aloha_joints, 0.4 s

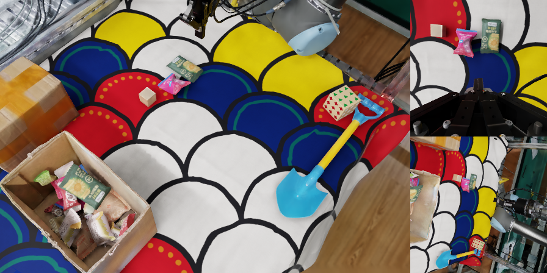R joints -25 -117 111 -85 -89 63, 323 -20 193, 3 0 -100, -100 -7 -3, 0. Camera 784 327 744, -41 -28 -87, -62 79 4
[-0.431, -2.040, 1.935, -1.492, -1.557, 1.100, 0.00]

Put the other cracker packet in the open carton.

[-0.443, -2.068, 2.225, -1.720, -1.575, 1.142, 0.00]
